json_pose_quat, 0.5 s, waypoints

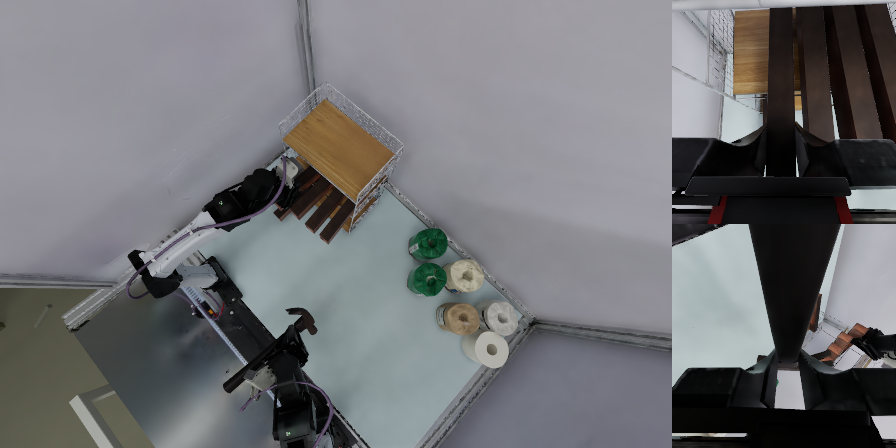R 138 -13 244, 9 66 -74, 9 74 67, 29. L 408 315 283, 82 8 -56, 10 -100 0, 33. Camera 295 -15 1124, 16 19 -97, 77 -64 0
{"right": {"position": [0.138, -0.013, 0.244], "rotation": [0.024, 0.058, 0.932, 0.358], "gripper": 0.029}, "left": {"position": [0.408, 0.315, 0.283], "rotation": [0.022, -0.883, -0.043, -0.467], "gripper": 0.033}}

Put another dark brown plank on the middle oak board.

{"right": {"position": [0.137, -0.013, 0.244], "rotation": [0.024, 0.055, 0.932, 0.357], "gripper": 0.000}, "left": {"position": [0.424, 0.320, 0.269], "rotation": [0.031, -0.873, -0.048, -0.485], "gripper": 0.000}}
